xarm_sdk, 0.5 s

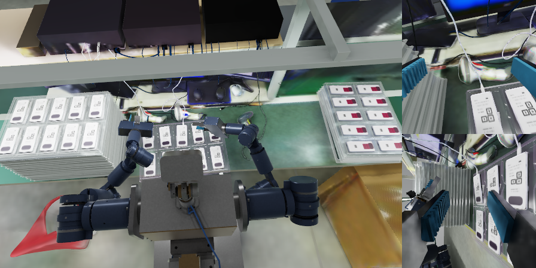R 482 -43 157, 37 85 -37, 2 -41 -91, 40. L 547 260 177, 88 5 -48, -4 -98 -19, 85. Camera -197 -49 1278, 49 -1 -87, -6 -100 -2
right.set_servo_cartesian([481.8, -43.1, 157.1, -112.2, -10.1, -19.7])
right.set_gripper_position(370)
left.set_servo_cartesian([547.3, 259.8, 177.3, -158.1, -59.1, -21.6])
left.set_gripper_position(786)

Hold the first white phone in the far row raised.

right.set_servo_cartesian([486.5, -33.4, 160.1, -110.5, -9.8, -20.2])
right.set_gripper_position(357)
left.set_servo_cartesian([580.6, 267.9, 60.7, -178.0, -48.7, 3.2])
left.set_gripper_position(702)
